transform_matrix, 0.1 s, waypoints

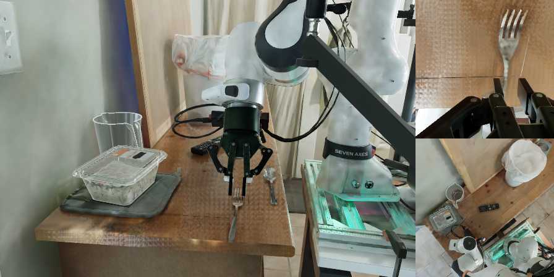R 275 350 48, -1 44 -90, -100 -3 -1, 22. Camera 215 1003 356, 17 -94 -29, -98 -18 0
matrix: 0.031 -1.000 -0.007 0.275 -0.900 -0.031 0.435 0.350 -0.435 -0.007 -0.900 0.048; gripper: 0.022

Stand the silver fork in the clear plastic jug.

matrix: 0.036 -0.999 -0.010 0.276 -0.902 -0.036 0.429 0.356 -0.430 -0.006 -0.903 0.037
